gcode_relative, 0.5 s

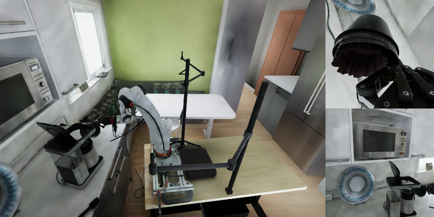R 571 -286 186, 87 42 24, -6 -38 92, 3. Camera 79 891 976, -8 -86 -50, -100 9 0

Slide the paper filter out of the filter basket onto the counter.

G91 G1 X0.8 Y0.4 Z0.5 A0.0 B0.0 C0.0 S0.4
